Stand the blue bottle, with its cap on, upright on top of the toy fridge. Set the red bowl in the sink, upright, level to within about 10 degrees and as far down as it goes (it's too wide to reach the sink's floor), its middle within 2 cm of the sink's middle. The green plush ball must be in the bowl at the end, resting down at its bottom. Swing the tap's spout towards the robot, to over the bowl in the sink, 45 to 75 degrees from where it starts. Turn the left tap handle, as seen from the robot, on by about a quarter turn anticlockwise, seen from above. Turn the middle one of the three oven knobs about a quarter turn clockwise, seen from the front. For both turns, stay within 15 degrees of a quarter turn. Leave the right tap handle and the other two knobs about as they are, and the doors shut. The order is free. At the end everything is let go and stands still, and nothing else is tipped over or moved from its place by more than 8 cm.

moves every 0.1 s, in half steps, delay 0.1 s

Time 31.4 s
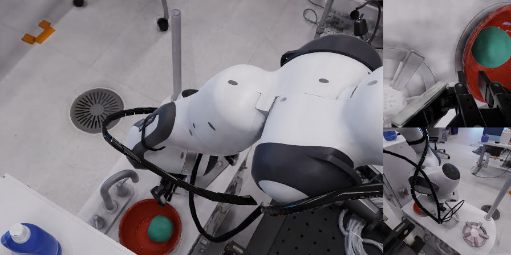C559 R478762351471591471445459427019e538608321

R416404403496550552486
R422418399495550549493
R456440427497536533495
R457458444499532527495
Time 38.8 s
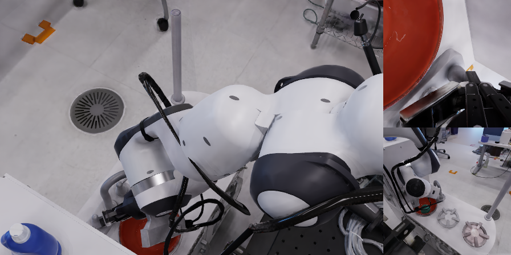C559 R444759335428568488444432453000e537617316

R507470486
R519440482
R535412481
R548390496492506482500
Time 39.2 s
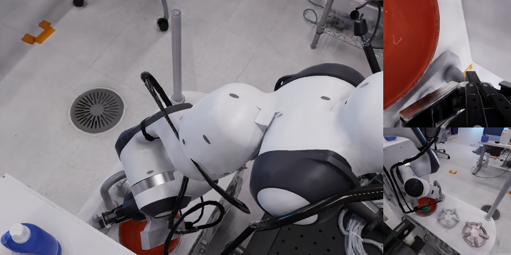C559 R444756334427567488444432453000e537612317

R559376509485514465500
R565376520477520451500
R556392516480518455500
R555408514480516456500
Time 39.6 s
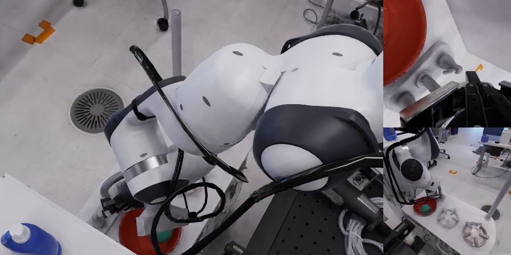C559 R448742338438577488431438463000e537599320

R553426511483516460500
R553438513481518459500e500410477
R552438515482520457500
R552434521482522455500
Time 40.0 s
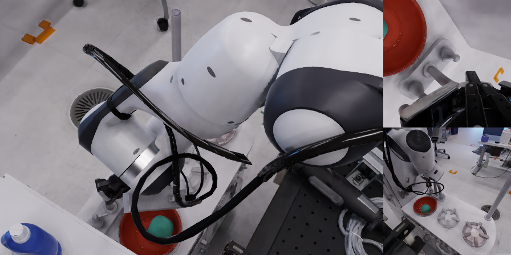C559 R452734342450585485419448474000e537589320

R550432516484520456500
R540430542480528455500
R530430569479534454500
R509454597480538463500
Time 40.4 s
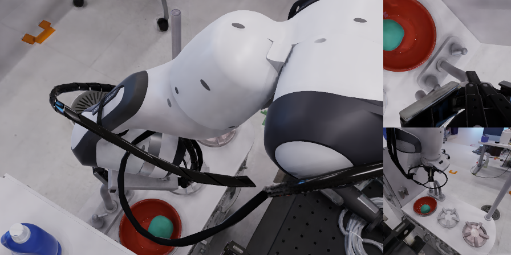C559 R454727348466592481408463487000e536583314

R488478615484540473500
R481518593489530483500
R482556566493520489500
R488584534497512490500
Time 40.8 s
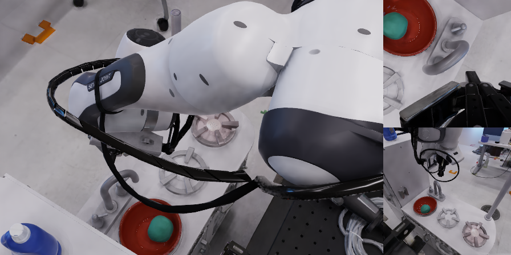C559 R453724362471593479404471504000e535587315

R492594516498506493500
R493578508500504494500
R491556507
R490528509
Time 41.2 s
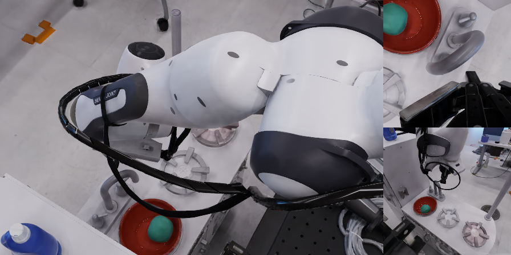C559 R453737363473594479404473505000e535598317

R490506511
R491496512
R494492511
R498492510
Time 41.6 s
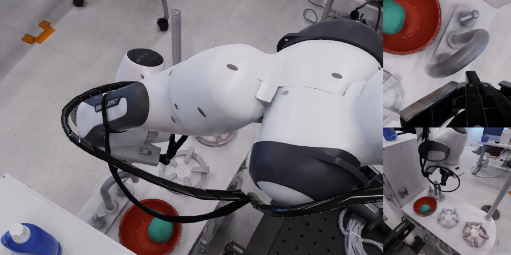C559 R452739363472594479404472505000e535602317

R501494509499504496500
R502496507
R503498503
hold
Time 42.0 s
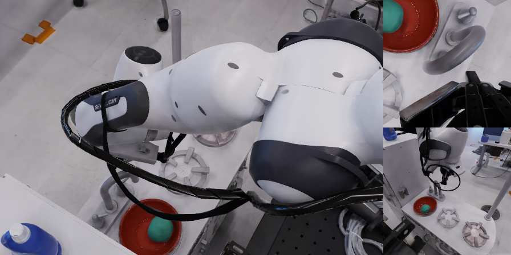C559 R452738364473594480404474507000e535602317

hold
hold
hold
hold
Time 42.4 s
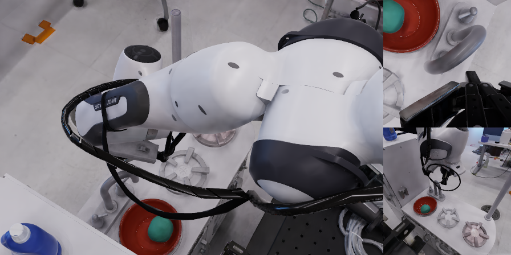C559 R452738364473594479404474507000e536602317

R508500495499510497500
R516500491495518496500
R523500485494528494500
R528498481492532493500
R530494475492536493500
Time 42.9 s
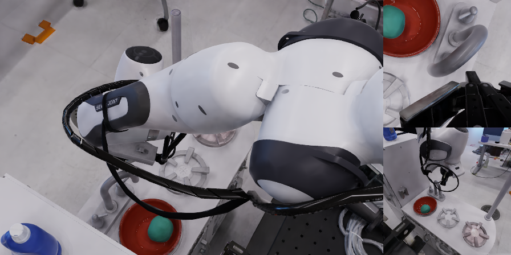C559 R454740364474594478404478518000e535602317

R529488472491538495500
R528482470492538493500
R529478468494538494500
R528478465494540494500
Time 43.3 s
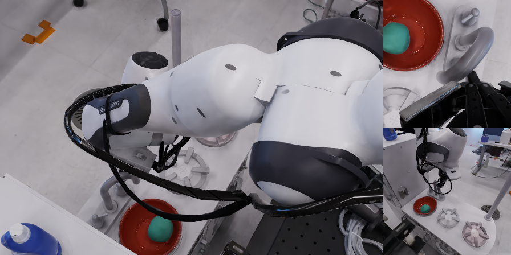C559 R457741361475594477408483535000e535600316

R528478463494540494500
R529480462494540494500
R527480461492540493500
R525478460492540493500
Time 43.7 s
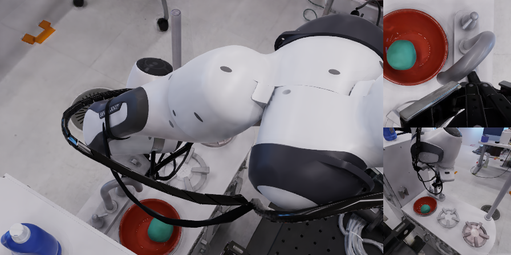C559 R459741357474594477415489552000e534597314

R521478459494540494500
R520478458494540494500
R518480457494540494500
R516480457494538494500
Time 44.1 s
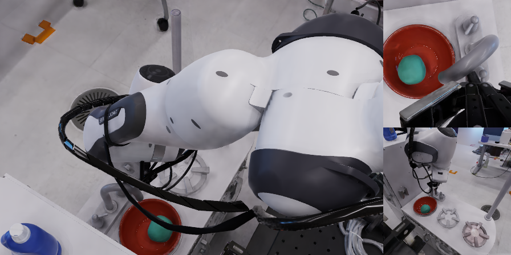C559 R460741352474594477425496566000e533595311

R513480460494536494500
R512480466496530494500
R512480473497524497500
R513480481501516498500
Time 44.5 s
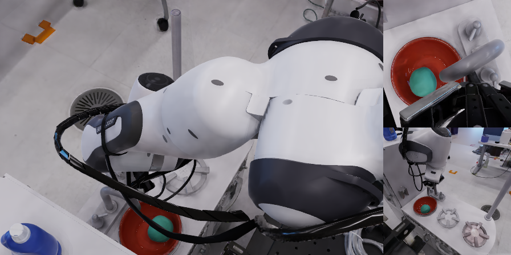C559 R460741348475594477435501576000e532593309

R513480488502512501500
R513480500502508501500
R514480509504506501500
R512480507504506501500
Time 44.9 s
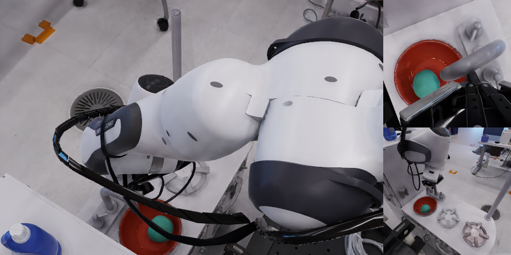C559 R461740348475594477437502578000e532593308

R511482504502506501500
R510482497
R508482495
R508482495
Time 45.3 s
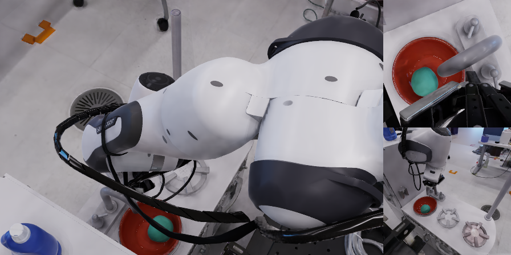C559 R461740349475594478438502578000e532593308

R508482495
R508484495
R508488495
R506494494
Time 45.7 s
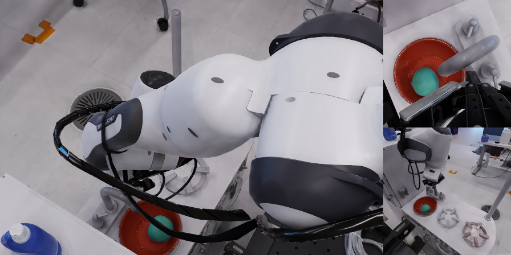C559 R461738349474594478439502579000e532591308

R505498493
R501502496
hold
R497504501
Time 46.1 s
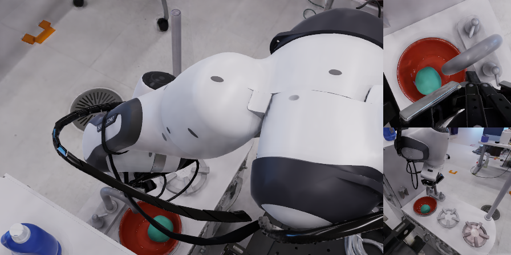C559 R462738348474594479440501580000e532589307

R497502503
R497502503
R497502503
R497502503
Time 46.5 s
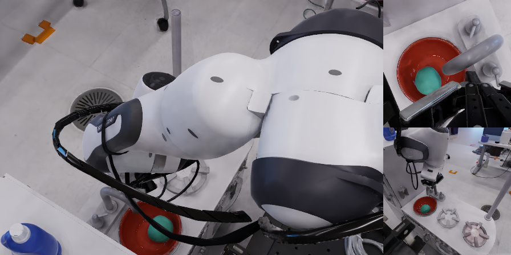C559 R462738348474594479439501579000e532589308

R497502503
R497502503
R497502503
R504504506500504500500e501502504
R525508518499516496500e502498507
R560514533500532487500e504492508
R602522548500552477500e505484510
R639522557500570470500e507476511
R667516561502584467500e509468512
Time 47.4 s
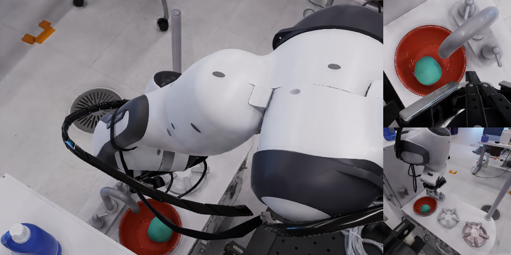C559 R473741355477596485457504590000e533589310

R688504562505592463500e509458510
R696490557507596464500e510452508
R695480548508596467500e511448506
R686472538510590472500e511448504
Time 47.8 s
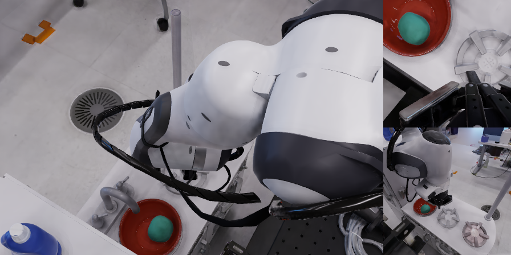C559 R497745365488599495497504600000e534587312

R667466527511580476500e512450502
R634464517509566480500e510456502
R590466509507548488500e507462498
R547470504503528492500e506470496
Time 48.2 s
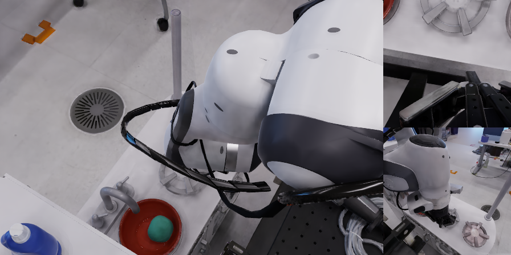C559 R524743370502600504537496593000e535583314

R520474503501516496500
R508478503501510498500
R503482503501506498500
R503484503
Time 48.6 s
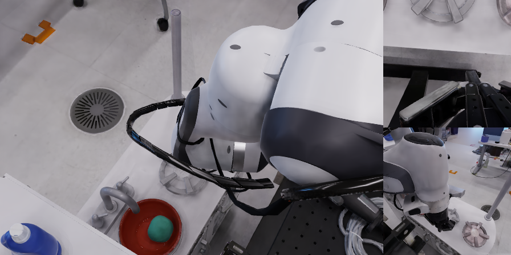C559 R526742370502600504541496591000e536581314

R502484505
R502486505
R501490503
R503494499
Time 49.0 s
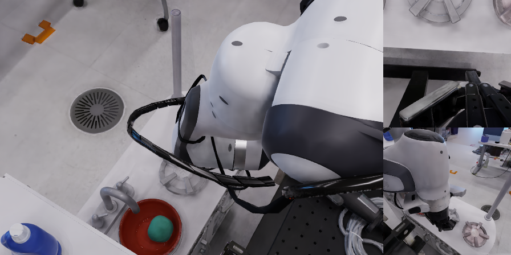C559 R526740371503600504543495590000e536580314

R501498496
hold
hold
hold
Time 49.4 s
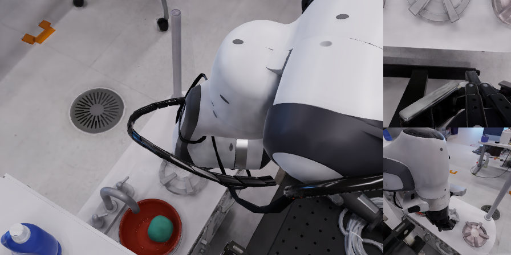C559 R526740370503600504543495590000e536579313

hold
hold
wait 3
R498504499
R503530499496502499500
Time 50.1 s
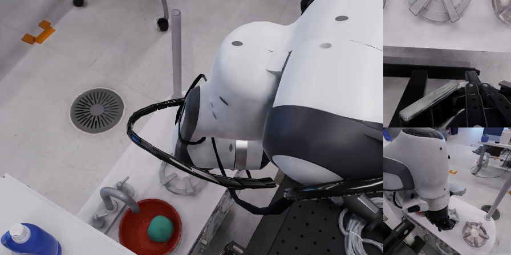C559 R526740370504600504543495590000e536580313

R507554498495504496500
R511582500494508494500
R512604502492508493500
R512618507492508493500
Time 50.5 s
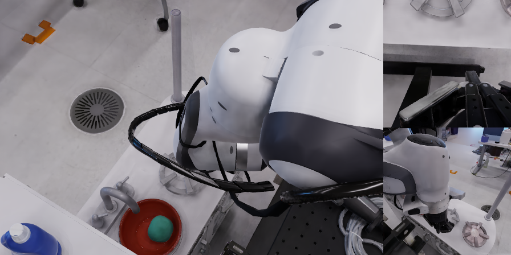C559 R527745368505600500545497589000e535583313

R512622509492508493500
R509620510495510492500
R507618511494510494500
R507608511499506491500
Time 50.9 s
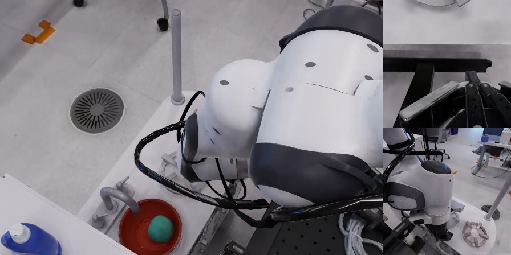C559 R531760367511599495550499587000e534598314

R507598509503504491500
R508592507509502488500
R508588503511500487500
R508586501512498485500
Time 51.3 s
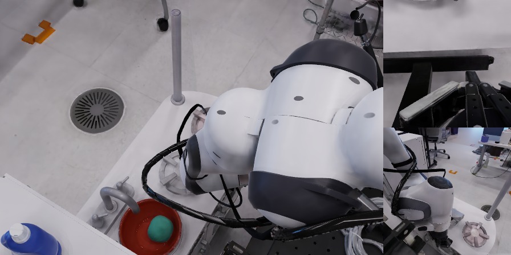C559 R533772367517598495552495586000e534610312

R509586499514498486500
R505576504517498495500e515580482
R499566508518496502500e517564500
R493552514522496515500
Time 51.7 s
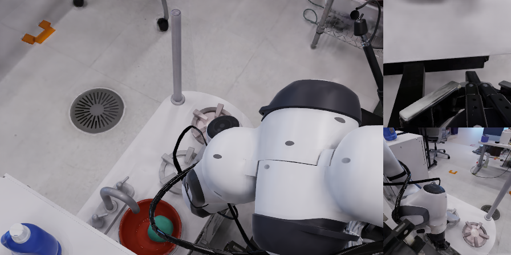C559 R535780366523597502550487586000e535619307

R486542514524496522500
R483534511522496527500
R483530513521494529500
R486526514520496527500
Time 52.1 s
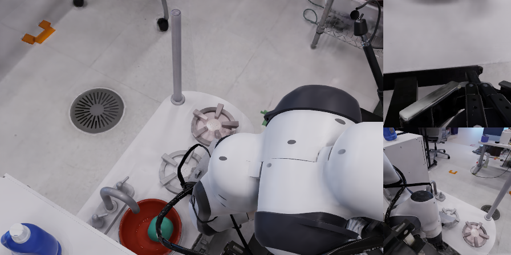C559 R533784366513598514548481585000e537623311

R489522517519498524500
R492518521513500517500
R493514519509500510500
R491512518506500506500
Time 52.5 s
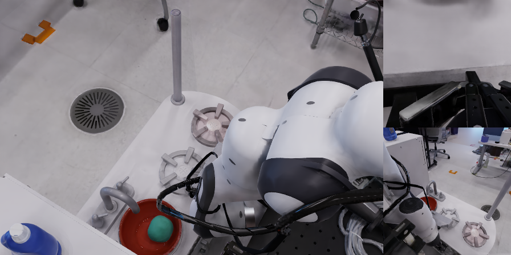C559 R532786368504598520550481585000e542625320

R487510512505498504500
R492512505506498502500
R497512503
R497512501
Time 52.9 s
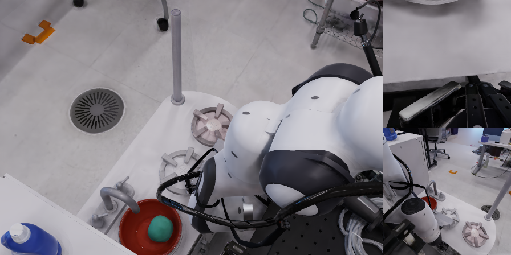C559 R531786369503598520550481584000e543625322

R497512503
R499512504
R499510504
R498510506
R498506506
R497502503
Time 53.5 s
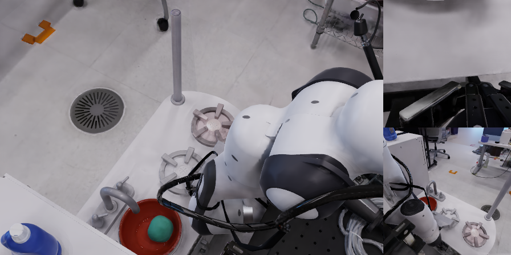C559 R531787369503598522549480585000e543627321

R495500502
R496498501
R496496501
R496496501
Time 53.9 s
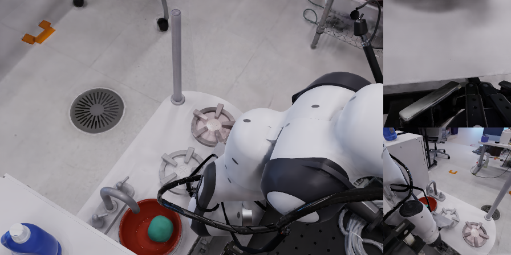C559 R531788369503597523549479584000e544628321

R496496501
R496496501
R496496501
R496496501
R494494500
R492492497
R491490495
R490488492
R490486492
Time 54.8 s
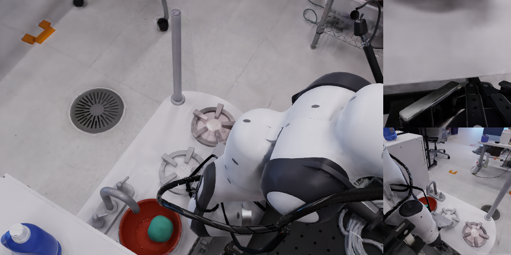C559 R531788368503597523550479584000e543628321

R490482492
R490480492
R489478490
R489478490
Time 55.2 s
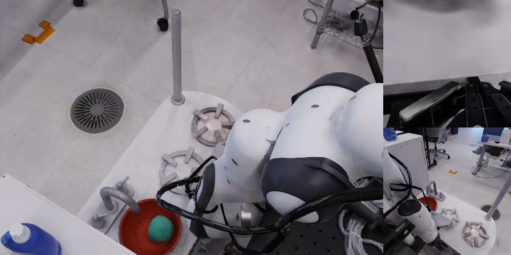C559 R530787368503597523550479584000e543628321

R489476490
R491478490
R493480491
R495482492
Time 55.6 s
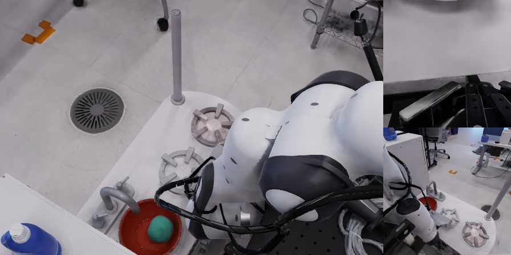C559 R530786367503597523550479584000e543627321

R496484492
R496486492
R499486491
R501486492
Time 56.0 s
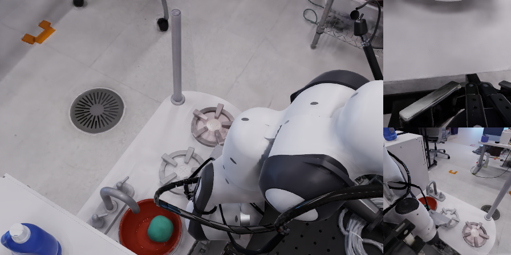C559 R530786367503597524550478584000e543626321

R501488492
R503488492
R503488491
R503488491
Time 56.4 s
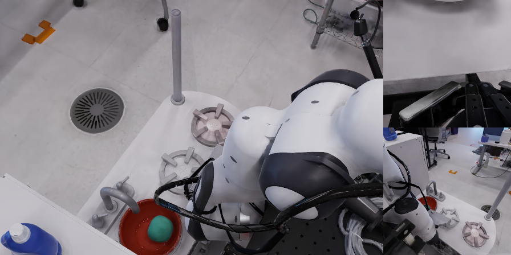C559 R529785366503597524550478584000e543626321

R503490491
R503490491
R505490491
R505490493
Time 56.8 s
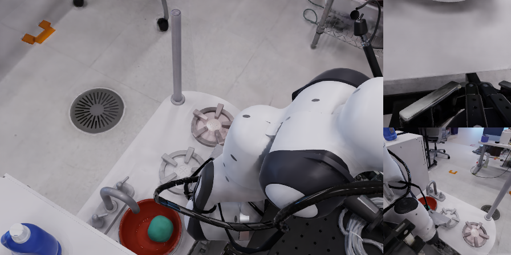C559 R529785366502597524550478584000e543625322

R506494496
R506498496
R506502496
R506504496
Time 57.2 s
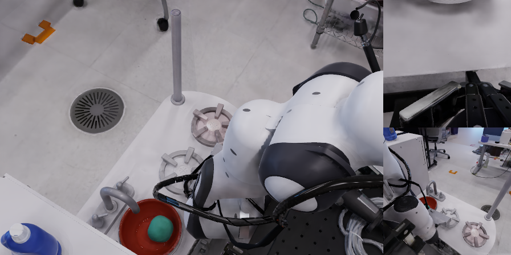C559 R529783366502597523549479584000e543624323

R506506496
R507506498
R507506498
R507506498
R507506498
R504506499
